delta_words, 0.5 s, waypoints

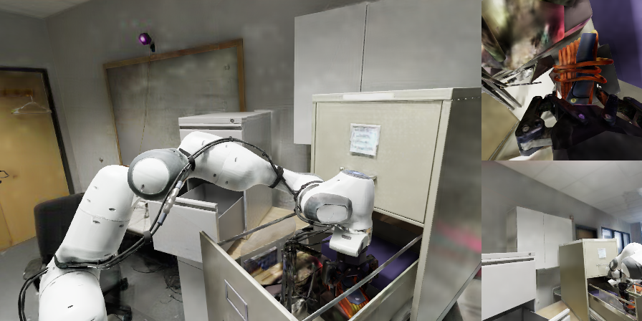R 275 534 563, 0 100 -1, 99 0 12, 88. Camera 768, -1 25 97, 100 4 0

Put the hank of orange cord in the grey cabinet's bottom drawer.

R left 3 down 3 near 1 ccw 1 close 53
